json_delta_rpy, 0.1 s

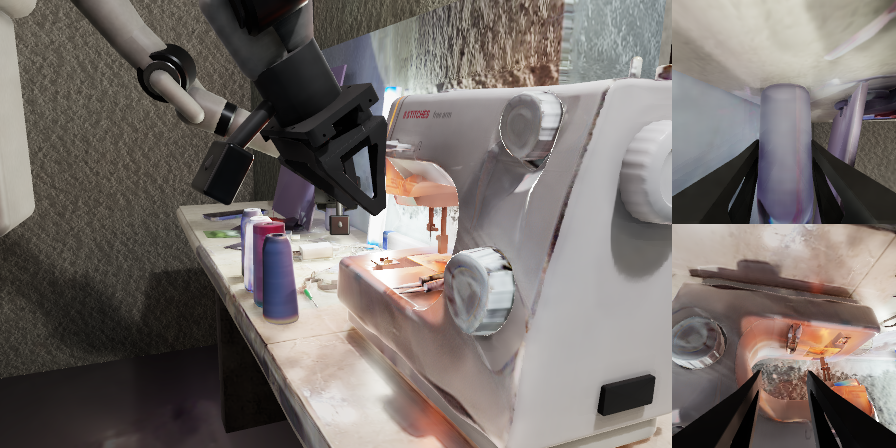R 380 -359 191, 53 11 -84, -20 98 1, 39. L 585 355 57, 19 79 -59, -97 23 1, 43. Camera 225 -769 256, 30 93 -20, 95 -31 0

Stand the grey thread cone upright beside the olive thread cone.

{"left": {"position": {"x": 0.3, "y": -1.0, "z": -0.5}, "rotation": {"roll": 0.1, "pitch": -0.1, "yaw": -0.1}, "grip": 0.00}}
